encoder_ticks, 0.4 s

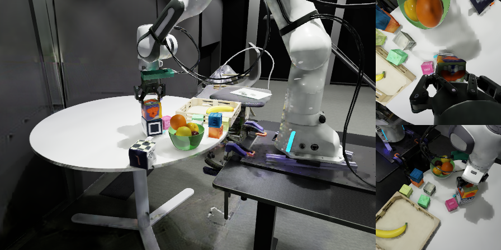R joints 1 32 -4 -109 4 140 31, 633 -34 136, 0 0 -100, 58 82 0, 75. Camera -56 918 511, 43 -82 -37, -89 -46 0
2063,2409,1998,813,2088,3642,2403,75

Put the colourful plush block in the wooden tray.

2035,2372,1977,807,2099,3609,2410,36
